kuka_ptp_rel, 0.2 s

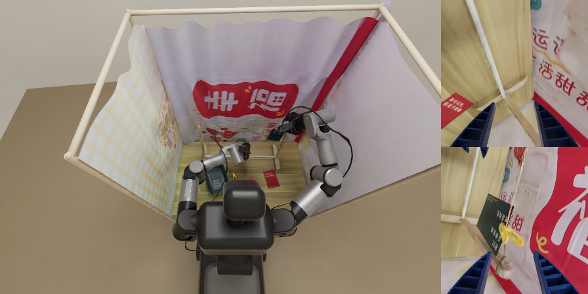R joints -95 -76 49 -63 84 -89 -3, 541 -330 503, 45 23 -86, 83 25 50, 50. L joints -85 19 -73 -64 61 47 -58, 530 -143 212, 47 -41 -78, 83 -10 55, 46. Camera -108 45 1456, 47 1 -88, -1 -100 -2

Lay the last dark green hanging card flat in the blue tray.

R: GRIP(50.4)
L: PTP_REL {A1 0.14, A2 0.74, A3 1.48, A4 -1.58, A5 -2.30, A6 -6.07, A7 -10.29}
L: GRIP(46.3)
